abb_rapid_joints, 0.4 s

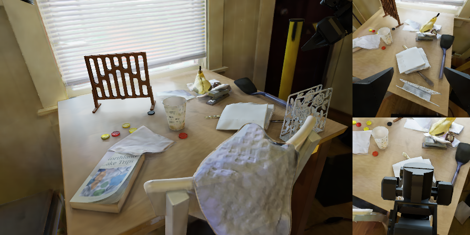R joints -1 71 73 -45 -1 1, 354 -2 291, 74 0 -67, -1 -100 -2, 86. Camera 172 721 440, 63 -61 -48, -72 -69 -8
MoveAbsJ [-0.6,70.6,73.2,-44.5,-0.5,0.9], vmax, fine, tool0;
g_MoveTo 86.0;

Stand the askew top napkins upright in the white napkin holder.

MoveAbsJ [-1.6,77.4,76.6,-45.3,-3.7,7.0], vmax, fine, tool0;
